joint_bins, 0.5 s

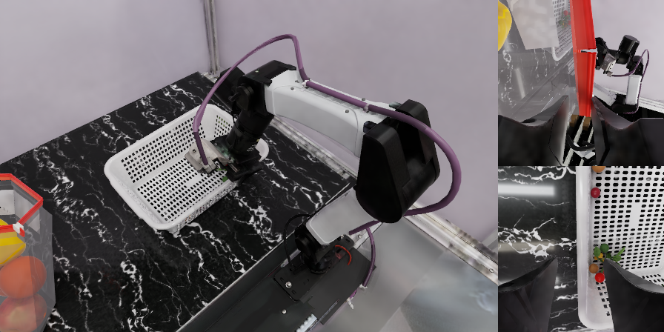R joints 0 71 61 -70 -28 -92, 232 -254 145, 15 47 -87, 98 5 20, 50. L joints 9 105 101 -72 69 -14, 355 203 281, 23 -91 -34, 9 -33 94, 25. Camera -126 2 698, 48 -42 -77, -66 -75 0

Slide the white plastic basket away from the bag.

138 131 110 154 130 139 144 128 128 129 126 129 130 0
